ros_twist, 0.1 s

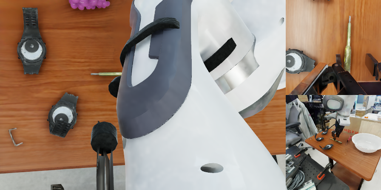R 574 8 38, -2 29 -96, 100 9 0, 47. Camera 445 198 719, 11 -27 -96, -3 -96 27

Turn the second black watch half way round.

twist: {linear: {x: -0.031, y: 0.077, z: 0.031}, angular: {x: -0.08, y: -0.05, z: 0.68}}
gripper: {position: 0.066}
